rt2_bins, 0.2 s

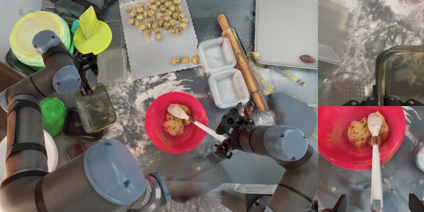R 276 -95 191, 19 26 -94, 81 -59 0, 87. L 460 423 133, -15 -8 -99, -89 -42 17, 9. Camera 145 55 1013, 28 9 -96, 3 -100 -8

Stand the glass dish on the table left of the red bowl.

0 128 128 128 128 128 128 0 114 101 125 128 128 107 255
